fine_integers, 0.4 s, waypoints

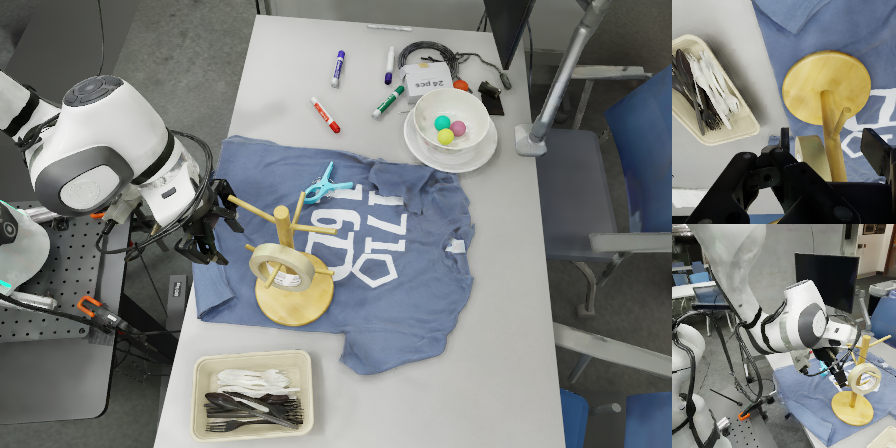R 446 -63 219, 32 -20 -93, 38 92 -7, 63. Camera 597 -419 997, 4 44 -90, 100 -7 1
44610,-6331,21904,5202,27255,-2042,6340

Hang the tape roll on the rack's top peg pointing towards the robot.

43796,-6958,22644,4804,27304,-2073,6286
